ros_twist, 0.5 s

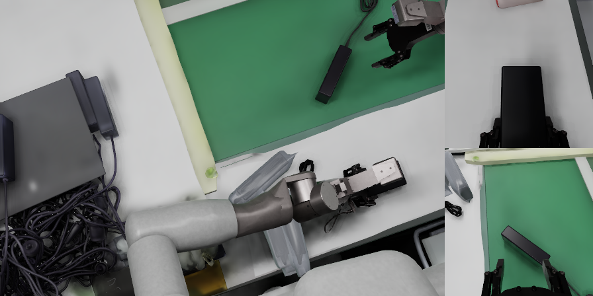R 480 -337 138, 10 67 -74, 99 -14 0, 56. L 225 -256 -19, 0 -67 -74, -100 0 0, 60. Camera 141 131 1255, 21 -7 -97, -33 -94 0

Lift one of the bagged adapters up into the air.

right_twist: {linear: {x: 0.000, y: 0.000, z: 0.000}, angular: {x: 0.00, y: 0.00, z: 0.00}}
right_gripper: {position: 0.056}
left_twist: {linear: {x: 0.000, y: 0.001, z: -0.001}, angular: {x: -0.01, y: 0.00, z: 0.00}}
left_gripper: {position: 0.070}
